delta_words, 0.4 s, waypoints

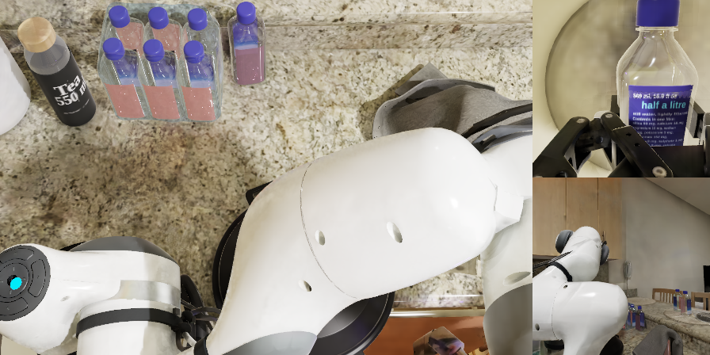R -213 886 144, 3 100 -2, -92 2 -40, 59. Camera 967, 0 91 42, 100 0 0

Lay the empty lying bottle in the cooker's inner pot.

R left 1 down 7 tipaway 1 cw 1 tipleft 1 close 33
